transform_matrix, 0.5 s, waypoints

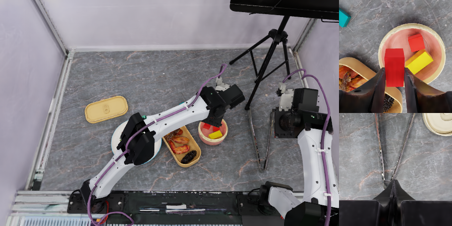R 216 -335 157, 47 0 -88, 0 -100 0, 0. L 295 -113 96, 46 -7 -88, -34 -93 -11, 25. Camera -169 7 969, 49 3 -87, 1 -100 -3
right matrix: 0.882 0.000 0.471 0.216 0.002 -1.000 -0.002 -0.335 0.471 0.003 -0.882 0.157; gripper: 0.000
left matrix: 0.818 -0.342 0.463 0.295 -0.352 -0.934 -0.067 -0.113 0.455 -0.108 -0.884 0.096; gripper: 0.025

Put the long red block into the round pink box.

right matrix: 0.882 -0.001 0.470 0.215 0.001 -1.000 -0.004 -0.336 0.470 0.004 -0.882 0.157
left matrix: 0.810 -0.327 0.487 0.294 -0.352 -0.935 -0.042 -0.115 0.469 -0.137 -0.872 0.102; gripper: 0.000
